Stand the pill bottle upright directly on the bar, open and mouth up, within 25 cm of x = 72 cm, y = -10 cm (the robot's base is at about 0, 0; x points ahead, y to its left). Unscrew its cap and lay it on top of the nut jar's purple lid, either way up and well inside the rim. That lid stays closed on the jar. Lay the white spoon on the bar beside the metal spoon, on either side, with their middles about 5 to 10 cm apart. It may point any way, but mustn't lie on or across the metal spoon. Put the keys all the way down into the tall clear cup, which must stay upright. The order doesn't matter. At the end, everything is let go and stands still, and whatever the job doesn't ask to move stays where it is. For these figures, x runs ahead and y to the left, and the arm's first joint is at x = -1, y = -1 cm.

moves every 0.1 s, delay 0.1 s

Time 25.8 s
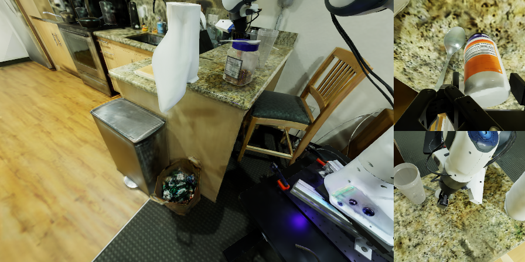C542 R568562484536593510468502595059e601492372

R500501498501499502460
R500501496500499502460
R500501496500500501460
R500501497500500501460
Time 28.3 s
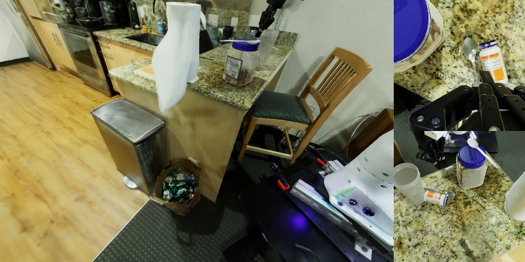C542 R576538467477597510507491599001e626463346

R501493512
R500492511
R499492509
R498493505
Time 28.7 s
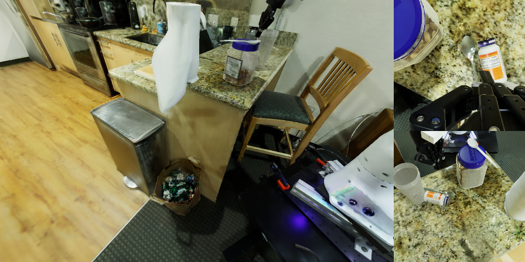C542 R577538470478597508507493599001e625464349

R498495501
R499498499
hold
R501500498
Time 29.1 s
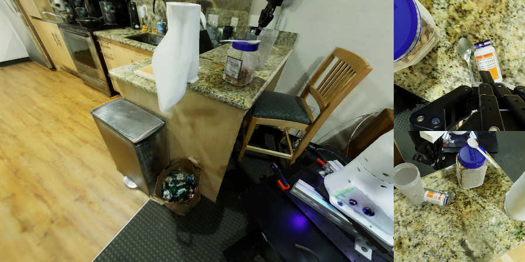C542 R576536471477597509507492599001e625464350

R501500498
R501500498
R499506500497496493540
R497512502493492485540
R489523513491485476540
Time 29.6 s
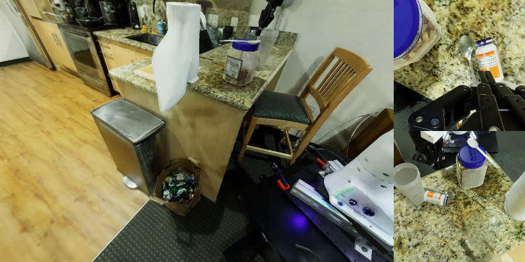C542 R577537470481598507505494600007e624466351

R479533526490480471540
R474545539492479472540
R472554548494480475534
R481559551496485485525
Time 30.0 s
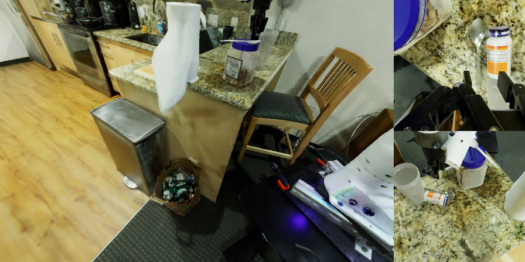C542 R574545472511599497487505599042e615476364

R491559551498490493517
R501545543499494501508
R508534533499497504500
R507517522499497505500
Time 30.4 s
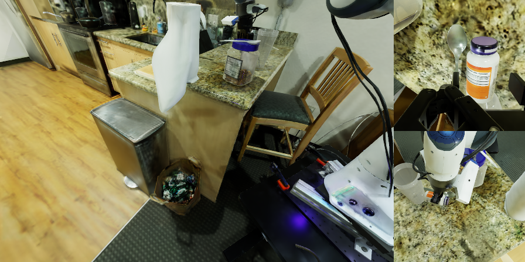C542 R570564483522597495481509598063e606495377

R502505514499497505500
R497499509500497505500
R495498505499497505500
R495499503499497504500
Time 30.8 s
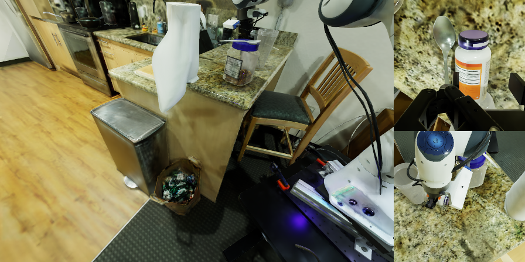C542 R573567486522597496481509598063e607500380

R495501502498497504500
R496502501498497504500
R497502501498498503500
R499502501
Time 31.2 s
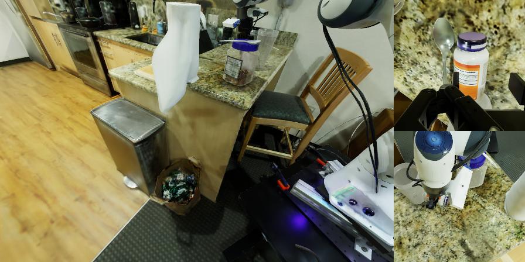C542 R572566487520598495478509597063e607501381

hold
hold
hold
hold
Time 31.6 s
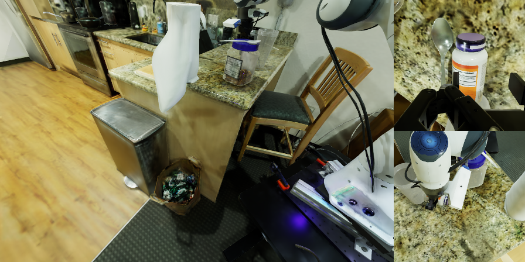C542 R572567487518598495478510597063e607502382

hold
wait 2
R503500491500500498507
R505501482499500497507
R505501482499500497505
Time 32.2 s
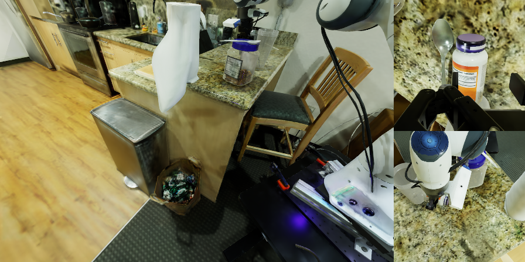C542 R572567487518598494477510597068e607502382

R505499485500500497500
R505504490
R507510493501500497500
R508517494
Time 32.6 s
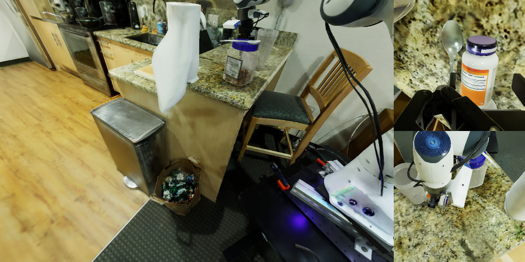C542 R572568484520598492477513596070e608499380

R509521495500500497500
R510521496
R511520497
R510515499
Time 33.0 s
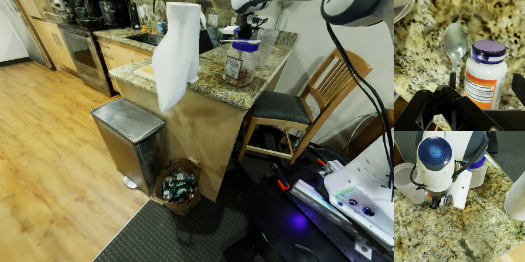C542 R573574482521597490476515596070e608499380

R509509500
R507503500502501498460
R506499500502501499460
R505499500502501499460
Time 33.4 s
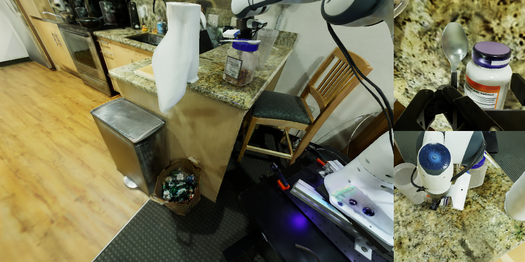C542 R574577482521597489477515596063e608499381

R505499500502501499460
R505499499502501499460
R504499498501501499460
R503499497501501499460
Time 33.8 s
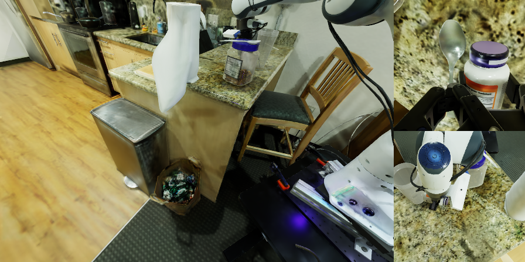C542 R574577483521597491477514596049e608498380

R502499497
R501499498
hold
hold
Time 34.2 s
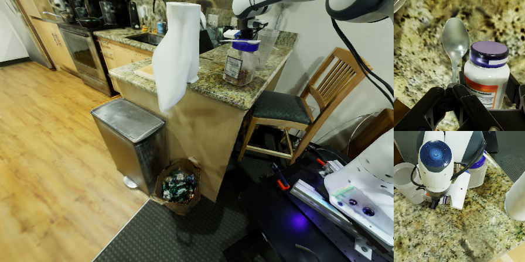C542 R575577482522597491478514597049e609496379

R496492500
R493484500
R489467496500502502490
R485453491499504503490
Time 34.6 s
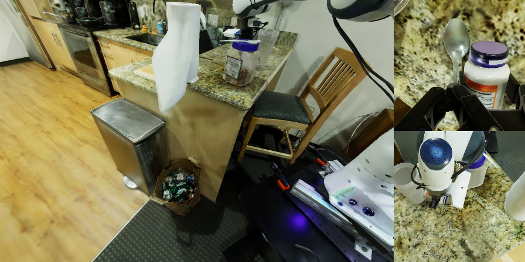C542 R574575482521597492478513597049e609495379

R484439481499510509490
R483430473499516514490
R487427464498520520490
R493428456498522523490
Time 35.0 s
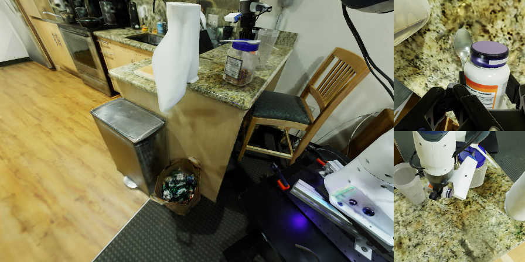C542 R569558478512599492487509599049e612488374

R505440449498521529490e539430435
R508462458499515524490e531444442
R518472453500516528490
R530490452501514535490
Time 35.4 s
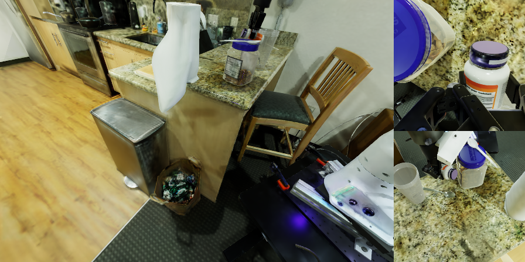C542 R569539468485599492504509600049e621472361

R540501450502512543490
R547516456505510546490
R545528463507508547490
R531538478511506547490
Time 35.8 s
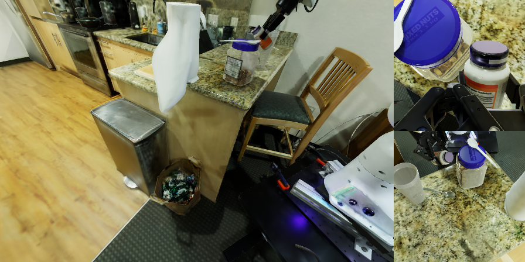C542 R578539456446584495511512599049e631461343

R518542493513504547490
R507545509515502545490
R500545520516499545490
R498537527514498538490
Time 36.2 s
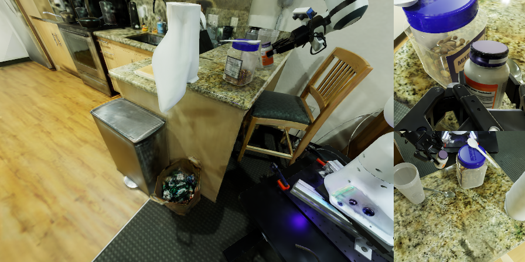C542 R584553448414551505510509599049e636461342

R499529532512498532490
R501515531509498521490
R501500530507499513490
R501491527506499507490
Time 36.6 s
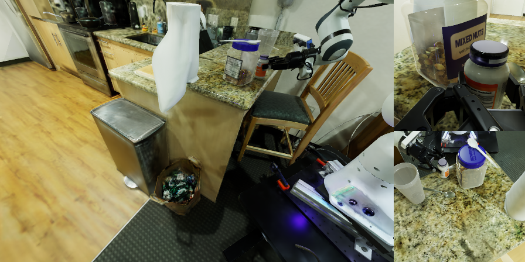C542 R583565449403524506507505600049e639468357

R501487524506500504490
R501488521505500504490
R501490519505500504490
R502493517504500503490
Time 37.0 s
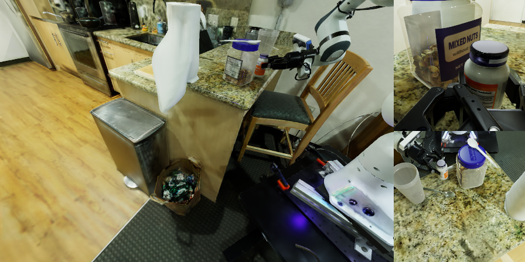C542 R583564452403521506507502600049e640470360

R502497513502500502490
R503500509
R502501504
hold
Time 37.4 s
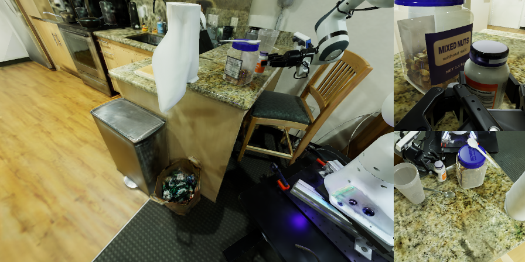C542 R584563456402519507507500600049e640471362

hold
R498498498
R498498498
R499498498
R499498499
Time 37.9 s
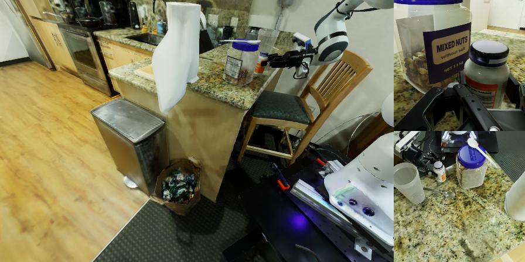C542 R584563456402519506507500600049e640472363

R500498499
hold
R500498499
hold
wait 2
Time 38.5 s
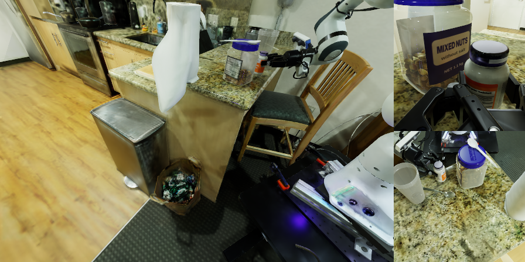C542 R584563456402519506506499600049e640471362

hold
R500502498
R501502498
R501502499
R500501499
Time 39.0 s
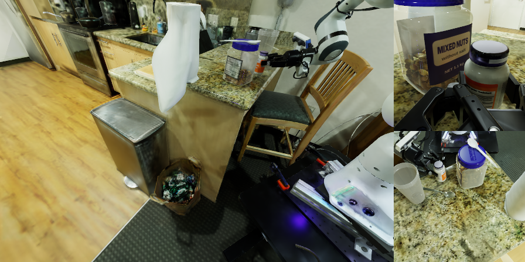C542 R584563456402519506506500600049e640471362

hold
hold
hold
hold
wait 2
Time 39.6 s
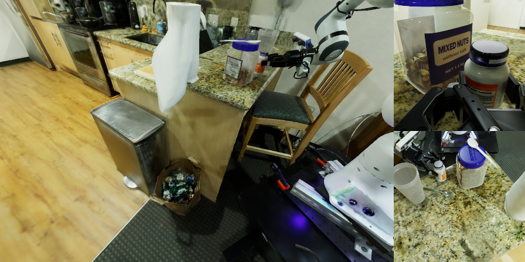C542 R584563456402519507507500600049e640471362

hold
R500503501
R500505501
R500508501
R500510501
R500511501
R500511502
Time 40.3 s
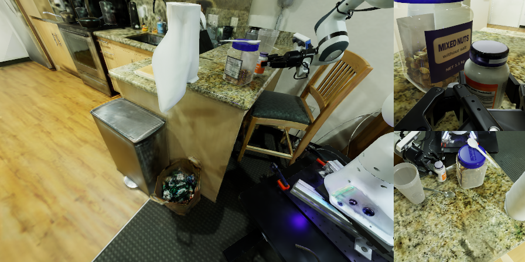C542 R584564455402520507507501600049e640471362

R499511502
R499511503
R499510503502499501531
R499509503502499501531
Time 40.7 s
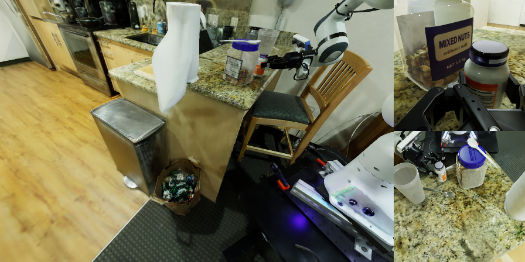C542 R584565455402520507507502600049e640471362

R500507504502499501531
R500507504502499501523
R500507504502499501515
R500507504502499501506
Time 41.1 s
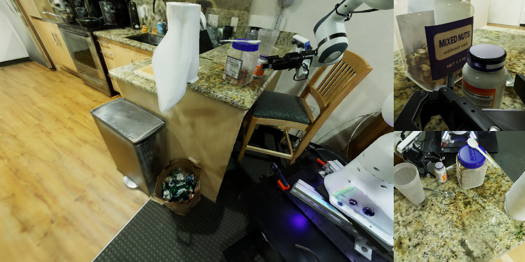C542 R584565455402520507507502600077e640472363

R500506504
R500505504
R500502503
R500500502
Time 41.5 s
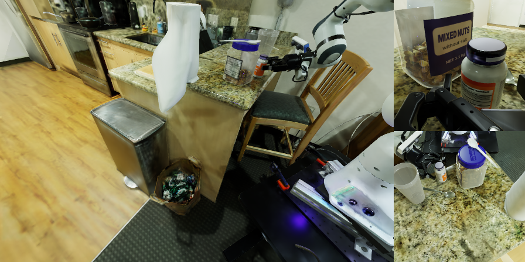C542 R584567456402520507507500600080e640472364

R499498501
R499497499
R499497498
R508488497
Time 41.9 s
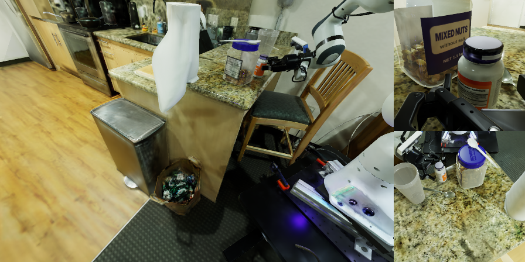C542 R584567456402519507507500600080e640473365

R517479497
R524461496500501495500
R529446494500501489500
R519429491499502477500
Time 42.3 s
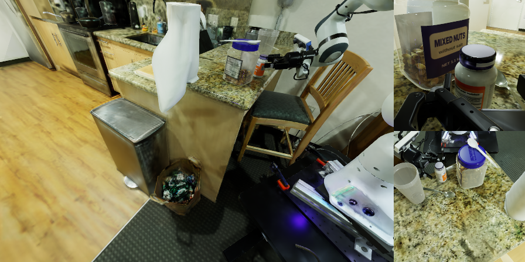C542 R587563457402519507507498600080e640471362

R508417489498503467500
R485418486497505459460
R466422481496506455460
R446439477495506455460
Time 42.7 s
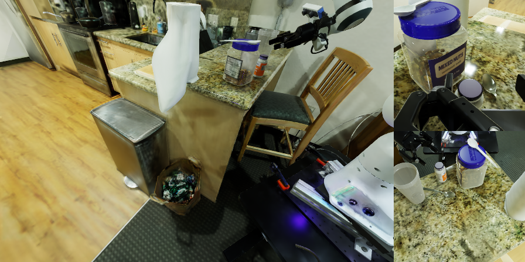C542 R589541457412547506506498600073e637462345

R436455475495507457466
R432470477494508460475
R432478481494508462485
R432487485494512463494
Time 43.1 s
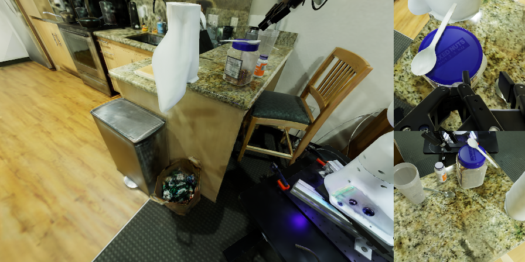C542 R568526447441580504508501600037e631457329

R432492488494515462500
R434505489493519464500
R436514491493523465500
R449518498494522473500
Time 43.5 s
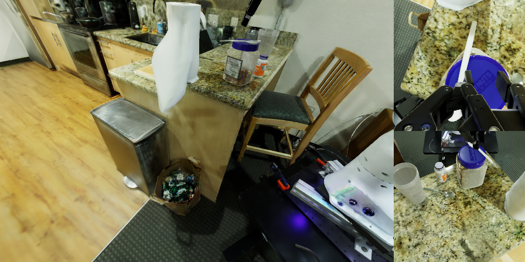C542 R547524438477597503521502598034e624459333

R461518504495520479500
R478510510497514488500
R490502512499509494500
R497495510500505498500
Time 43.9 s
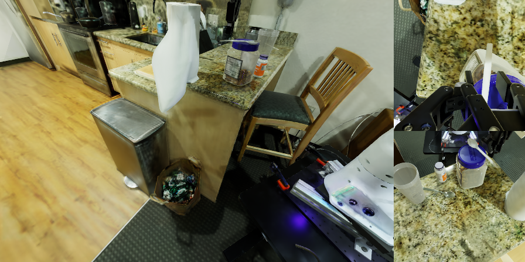C542 R535531436499600500537501593034e616464345

R500492506501503499500
R501491503
R501493503
R500495502
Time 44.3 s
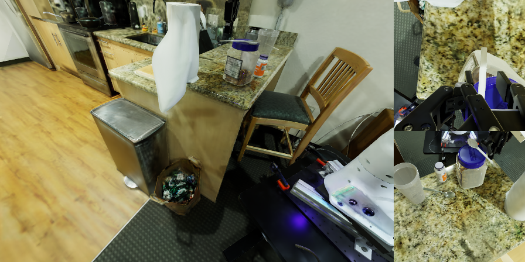C542 R535530437499600499539501592034e614466347

R500498501
hold
R498501499
R498501499
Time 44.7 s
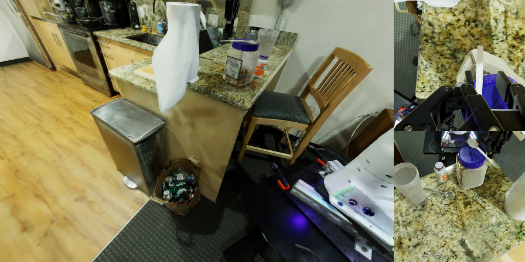C542 R535529438500600500540500592034e614466347

R498501499
hold
hold
hold
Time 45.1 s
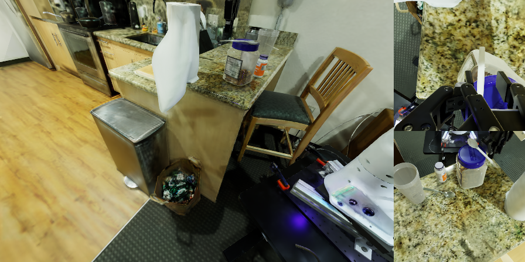C542 R535529438500600500540500592034e614466347

hold
R498508501
R497517502
R497523502
R497527502
R498527501
R500525500
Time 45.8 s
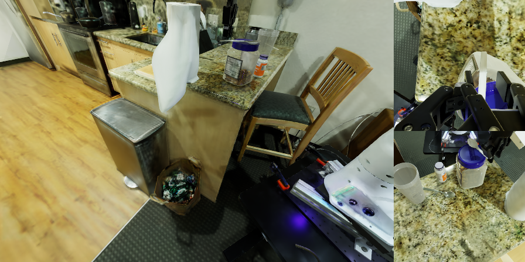C542 R534535438501600499540501592034e613467349

R501517500
R501510499
R502505500502501501466
R502503500502501501466
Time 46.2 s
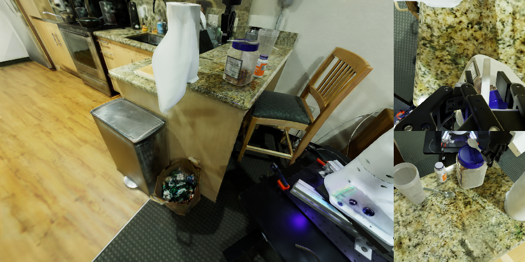C542 R533539438501600498540501592033e613467349

R502503500502500501468
R502503500502500501478
R503502499502500500487
R504502498501500500492
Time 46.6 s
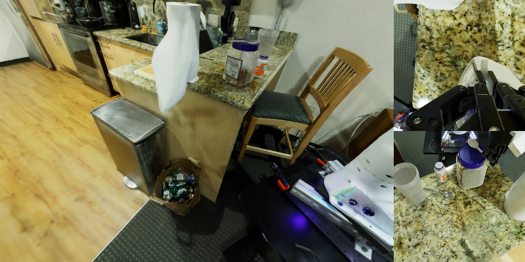C542 R533540439500600499540500592009e613467349

R504502497501500500492
R504502498500500500492
R504501498
R503502499
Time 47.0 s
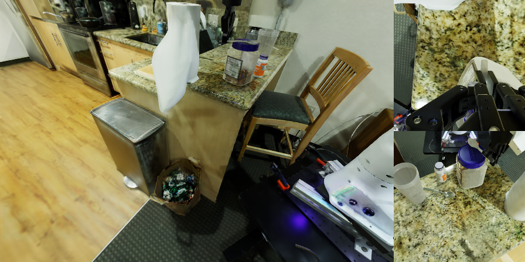C542 R533540438500600501540499592009e614466348

R502501500
hold
R501490500
R500479500
R507467516498491500492
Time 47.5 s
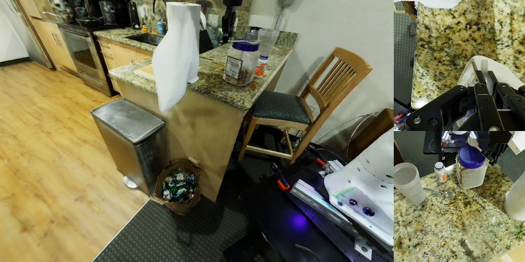C542 R534540438500600501540499592009e614466348

R512456531498481501492
R519467555497468502492
R523485575496459503492
R520521580495461505492
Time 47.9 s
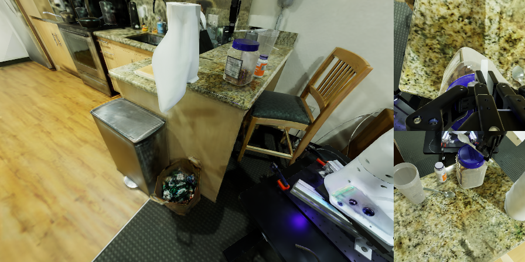C542 R540530445500600501522499597009e614468351

R515549578494465506492e485557568
R509570568495474506492e487554559
R502577558497480506492
R497576548500488505492
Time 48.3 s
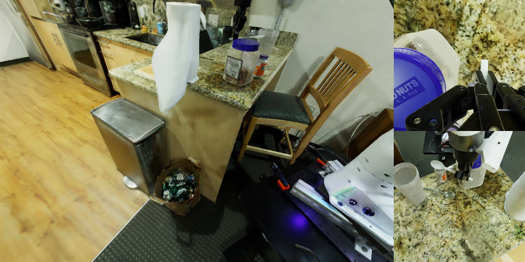C542 R549545466498600496492504600009e613478366

R496571541503493504492
R496554531504496503492
R497540524505498501492
R497520514504498500492
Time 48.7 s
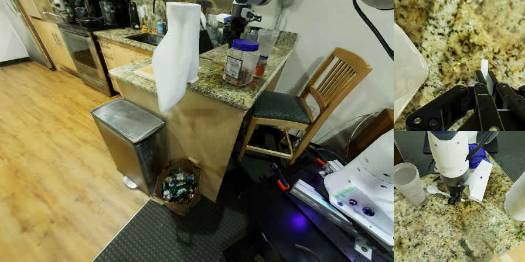C542 R551568477495600497486503599009e612488374

R496505509503498500492
R496497505
R496494504
R496495504
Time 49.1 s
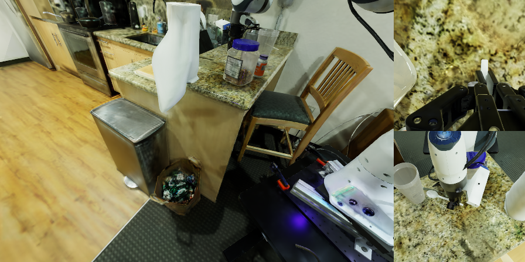C542 R551573479495600498486501599009e612489375

R496495504
R496495503
R496495502
R496496501
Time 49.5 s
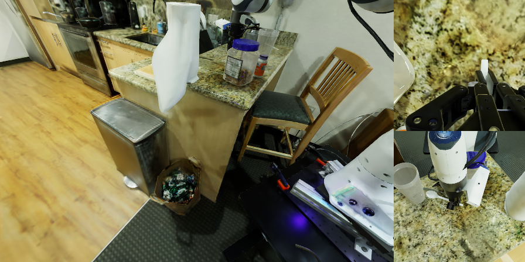C542 R551572479495600499485500599009e612489375

R497498501
hold
hold
R501502499
